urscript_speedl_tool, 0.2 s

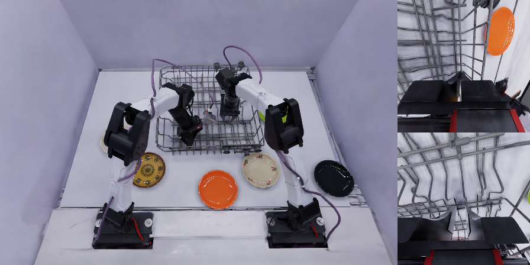R 138 832 558, 3 98 21, 99 -1 -10, 26. L -26 799 411, 49 80 -35, 5 -42 -90, 4. Camera 858, 1 86 50, 100 -1 0

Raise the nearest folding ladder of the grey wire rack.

speedl(in_tool([0.003, 0.001, 0.001, -0.01, 0.01, 0.00]), a=5) # right
rq_move(176) # right
speedl(in_tool([-0.008, 0.001, -0.002, 0.10, -0.01, 0.08]), a=5) # left
rq_move(255) # left
